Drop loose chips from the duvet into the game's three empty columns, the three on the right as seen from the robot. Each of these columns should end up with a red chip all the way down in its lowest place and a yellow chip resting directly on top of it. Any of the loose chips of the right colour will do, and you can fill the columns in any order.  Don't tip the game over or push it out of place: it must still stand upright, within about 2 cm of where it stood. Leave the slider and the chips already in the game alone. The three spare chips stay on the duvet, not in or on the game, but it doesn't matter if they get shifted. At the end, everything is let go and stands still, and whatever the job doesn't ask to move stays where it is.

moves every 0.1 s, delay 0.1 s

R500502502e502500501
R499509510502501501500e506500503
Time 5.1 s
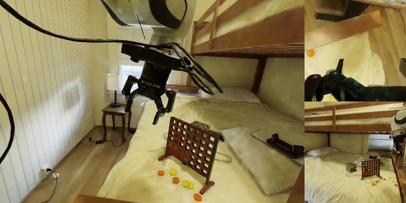C517 R492545345472595484411480540088e435457267

R498520520503502502500e513499508
R496533533505505504500e521499514
R493547544506508505500e528499521
R492558551506511505500e531500529
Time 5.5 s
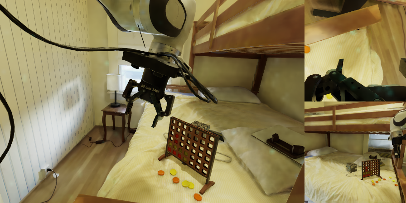C517 R491551350470595488412477541088e438457269

R491567554505514503500e531501537
R492573553504516501500e527502545
R494577549502519498500e521504551
R500578543501521495500e514506556
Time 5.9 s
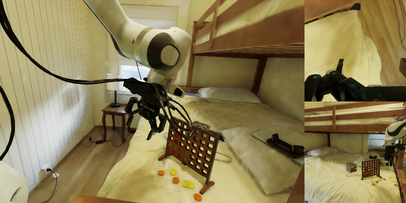C517 R489570365466594498418471549088e446457279

R508576535500523491500e504508558
R518570527500523486500e495509558
R527560519500523482500e486510556
R535547514501523478500e475511551
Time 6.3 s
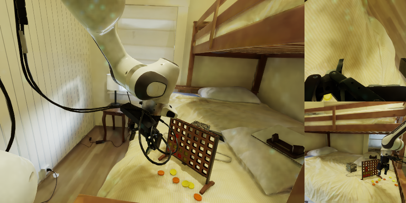C517 R490592375475597505427478565088e448459294

R543530512503523474500e465511547
R552516511505522470500e456511542
R554501509506520469500e452511537
R551489506506517471500e453511530
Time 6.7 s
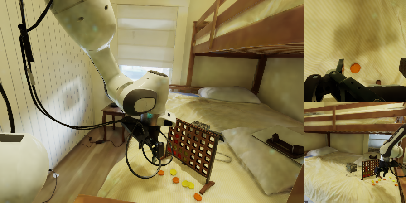C517 R501602378498599512438490578088e442461305

R544481504506514475500e458510522
R536480503505511479500e465508515
R525483501504507485500e474506510
R515490499502505491500e483504506
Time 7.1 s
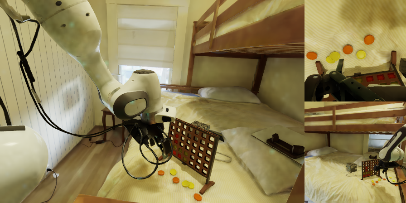C517 R513597381523596516447498585088e431464311

R508494498501503495500
R505497498501503497500
R503498498501502498500
R502498499
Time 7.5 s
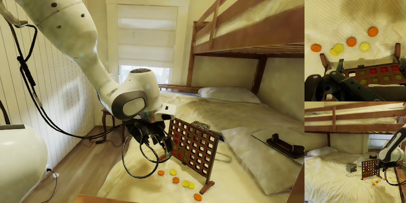C517 R515596381528595517448500586088e428464313

R501498499
hold
hold
hold
